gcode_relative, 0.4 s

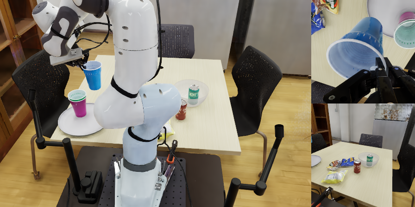R 443 322 311, 38 -21 -90, -15 95 -28, 7. Camera -620 -103 919, 80 7 -60, 9 -100 0

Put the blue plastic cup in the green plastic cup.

G91 G1 X2.2 Y65.1 Z-18.0 A0.0 B0.1 C4.3 S6.9
